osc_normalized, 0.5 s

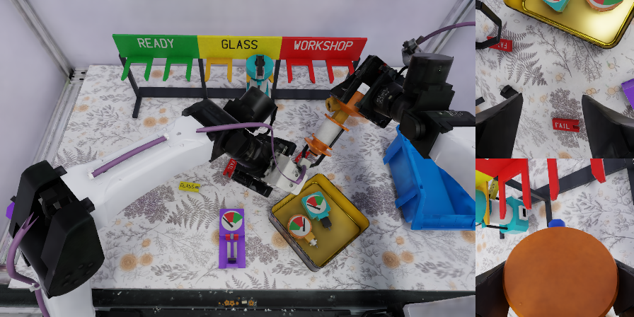R 465 -246 206, 85 22 -49, -9 -84 -54, 87. L 317 -61 130, -3 -60 -80, -80 49 -34, 65. Camera 14 7 708, 50 0 -87, 1 -100 1

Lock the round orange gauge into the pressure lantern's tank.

[0.001, 0.001, -0.003, 0.000, 0.000, 0.000, 0.05, -0.239, -0.172, -0.048, 0.088, 0.063, -0.284, -0.33]
